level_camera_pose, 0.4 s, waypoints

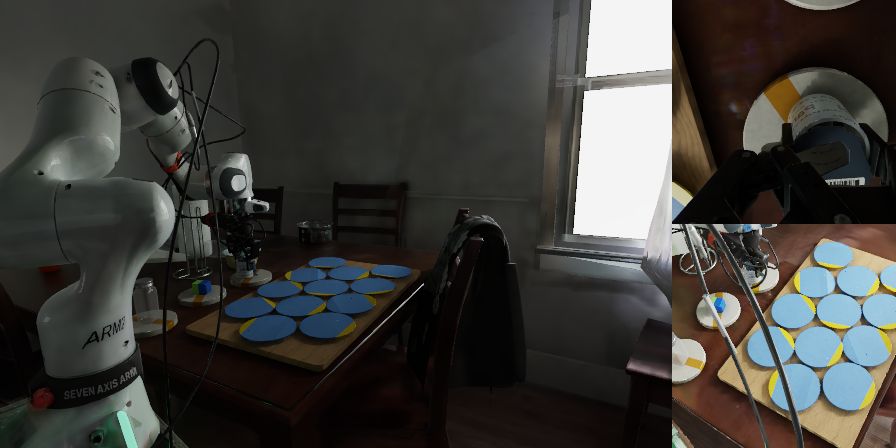R -300 384 1211, -1 100 -1, -78 0 63, 52. Camera 437, -1 21 98, 100 4 0
R425596553499600499422500563052

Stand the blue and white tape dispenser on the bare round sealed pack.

R425596552499600499422500563080
